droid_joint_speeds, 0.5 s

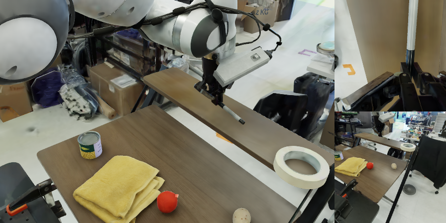R joints -8 60 19 -64 -17 136 -72, 825 79 175, 23 8 -97, -97 13 -22, 12. Camera 252 -408 638, 52 64 -56, 78 -63 0

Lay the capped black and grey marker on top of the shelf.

[0.06, 0.07, -0.03, 0.07, -0.04, -0.02, 0.00, 1.00]
